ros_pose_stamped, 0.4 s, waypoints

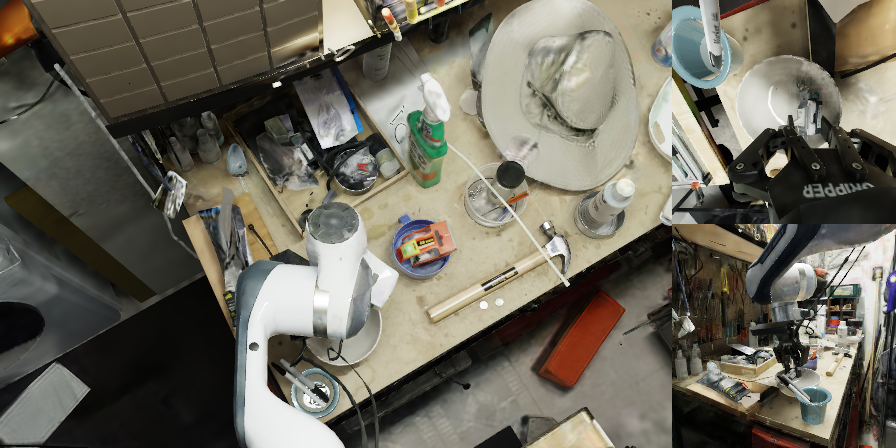R 522 29 48, -15 2 -99, 96 -23 -15, 41. Camera 328 157 1273, 26 -15 -95, -49 -87 0
pose: {position: {x: 0.5225, y: 0.0291, z: 0.0483}, orientation: {x: -0.783, y: -0.618, z: 0.052, w: 0.056}}
gripper: {position: 0.0409}

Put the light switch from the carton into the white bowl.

pose: {position: {x: 0.5082, y: 0.0299, z: 0.0398}, orientation: {x: -0.787, y: -0.610, z: 0.057, w: 0.069}}
gripper: {position: 0.0016}
